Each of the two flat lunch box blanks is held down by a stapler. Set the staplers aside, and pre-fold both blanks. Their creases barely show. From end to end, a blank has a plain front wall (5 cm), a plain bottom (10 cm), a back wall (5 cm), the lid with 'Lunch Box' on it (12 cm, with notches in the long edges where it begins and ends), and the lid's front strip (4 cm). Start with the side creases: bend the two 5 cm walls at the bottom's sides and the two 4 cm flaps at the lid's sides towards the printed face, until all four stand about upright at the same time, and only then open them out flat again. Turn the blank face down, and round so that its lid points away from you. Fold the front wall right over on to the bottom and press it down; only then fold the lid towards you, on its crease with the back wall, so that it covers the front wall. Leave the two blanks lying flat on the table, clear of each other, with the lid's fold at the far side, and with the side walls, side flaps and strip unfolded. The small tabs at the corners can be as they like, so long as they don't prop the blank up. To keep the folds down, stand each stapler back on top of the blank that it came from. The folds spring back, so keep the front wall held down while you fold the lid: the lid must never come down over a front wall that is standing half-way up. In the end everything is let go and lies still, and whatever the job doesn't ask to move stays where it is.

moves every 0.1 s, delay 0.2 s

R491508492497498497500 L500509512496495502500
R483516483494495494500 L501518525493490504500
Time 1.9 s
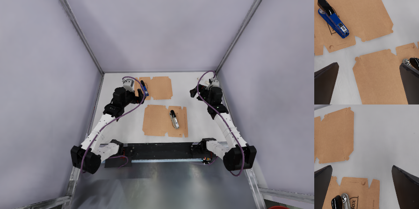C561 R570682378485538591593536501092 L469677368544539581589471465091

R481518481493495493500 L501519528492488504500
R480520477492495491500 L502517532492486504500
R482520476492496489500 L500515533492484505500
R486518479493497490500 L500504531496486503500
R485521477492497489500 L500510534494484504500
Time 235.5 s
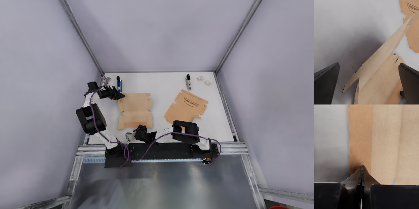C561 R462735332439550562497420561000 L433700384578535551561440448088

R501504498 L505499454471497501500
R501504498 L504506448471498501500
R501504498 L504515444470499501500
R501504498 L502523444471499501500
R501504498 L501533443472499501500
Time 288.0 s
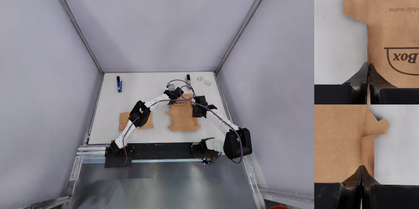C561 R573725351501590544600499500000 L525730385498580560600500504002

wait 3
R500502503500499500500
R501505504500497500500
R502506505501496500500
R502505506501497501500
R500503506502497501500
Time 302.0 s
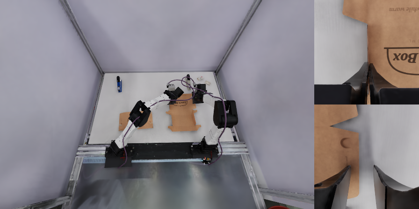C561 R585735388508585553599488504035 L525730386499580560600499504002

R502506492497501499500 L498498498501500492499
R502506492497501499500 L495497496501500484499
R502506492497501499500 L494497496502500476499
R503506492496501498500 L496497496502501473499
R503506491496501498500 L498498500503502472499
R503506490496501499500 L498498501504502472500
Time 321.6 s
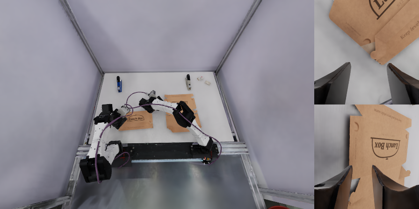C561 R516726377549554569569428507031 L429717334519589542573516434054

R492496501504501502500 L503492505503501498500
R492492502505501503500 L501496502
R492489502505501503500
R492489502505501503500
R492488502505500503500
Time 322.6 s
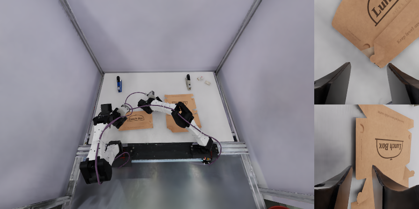C561 R513727377548552571570429504031 L431714335524586545572516433054

R502500499
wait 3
R500505498
R499510496
R499513495
R499514494
R501516494
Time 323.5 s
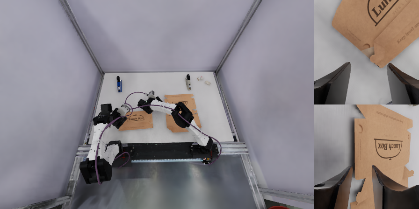C561 R513726377548551571570429504031 L431714335524586545572516433054

R503519495
R503519496
R502520497
R501520498
R501519498
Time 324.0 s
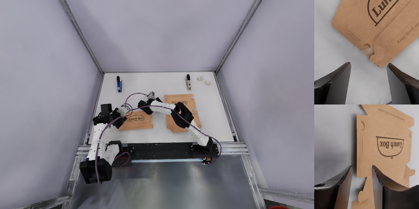C561 R514728376548551571570429504031 L431714335524586545572516433054

R501517499
R501515499
R501513498
R502512498
R502512498
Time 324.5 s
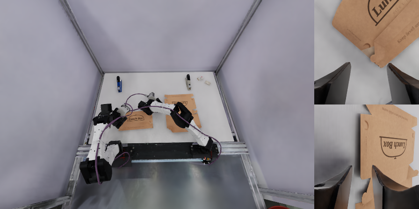C561 R514730376548551571570429504031 L431714335523586545572516433054

R502512498
R501510498
R500507499
R500503500
R500503500
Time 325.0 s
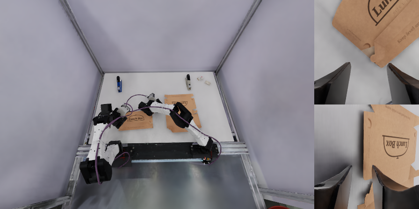C561 R514732375549551571569428504031 L431714335523586545572516433054

R500503499
R499503499
R499503499
R499503499
R499503499
R499503499
R499503499
R500503499
R499503499
R500503499
R500503499
R500502499
R500502499
R500502499
R500502499
R504505499
R508507499
R516506499
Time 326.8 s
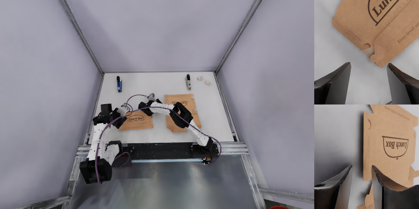C561 R514732376549550571569428504031 L431714335523586545572516433054

R523505500
R528504499497501501500
R530503501496502501500
R524503502496502502500
R517498502496502502500
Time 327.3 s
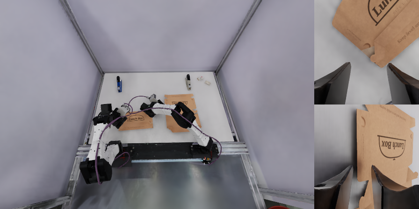C561 R517732375547547574568427503030 L431714335523586545572516433054

R513494500496501502500
R510492499496501502485
R509490499497501502485
R506488500497501501474
R502482501500501500484
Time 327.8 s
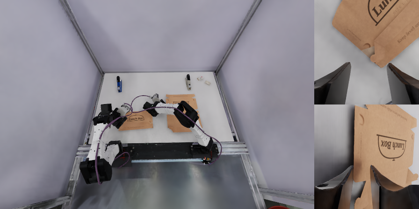C561 R522733376547549573569428504026 L431714335523586545572516433054

R503477502501501500491
R502475502501501501494
R502477503502502501495
R501477503502502502495
R501478504502502502495
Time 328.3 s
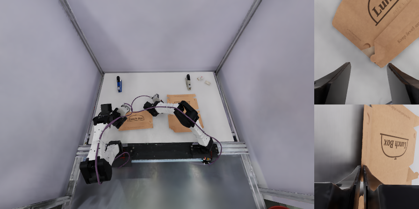C561 R523734375548552571569428507006 L431714335523586545572516433054

R500480504503502503496
R500480504503502503497
R499481504503502503497
R499482504503501503497
R498484504503501504498
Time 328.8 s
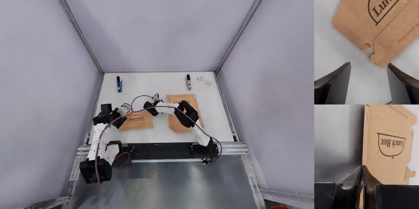C561 R524732375549552570567426507003 L431714335523586545572516433054

R498486503503500503499
R499489503503500501499
R500491503503500500499
R501494503
R501496503
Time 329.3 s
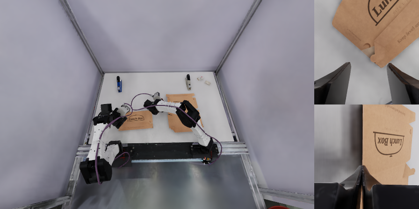C561 R524730375548554569570429506001 L431714335523586545572516433054

R501496503
R501496503
R501496502
R501496502
R501496502
R500498502
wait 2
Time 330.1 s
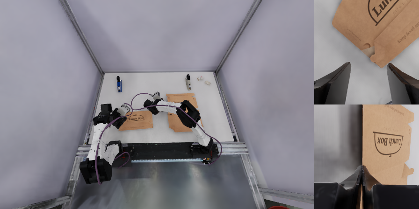C561 R524728375548553570570429505002 L431714335523586545572516433054

hold
hold
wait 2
R500487500499500503499
R501472500499500506499
R501458499499500509499
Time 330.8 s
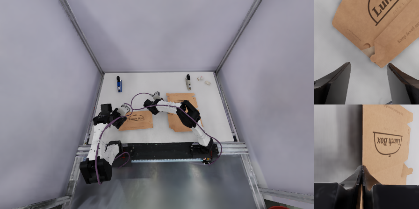C561 R524728376548552571570429504002 L431714335523586545572516433054

R500461498499499509499
R500462496497499511499
R501468494494499512499
R501468492491498514499
R500475493492498512499
